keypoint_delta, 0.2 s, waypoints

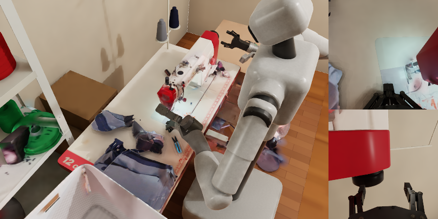R 344 885 1308, -92 -26 30, 23 -97 -12, 72. L 13 1065 835, -39 69 61, 56 -35 75, 0. Camera 1080, 0 75 66, 100 1 0

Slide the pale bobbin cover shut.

R500500500499505501501496499 L505494497505503499505503499
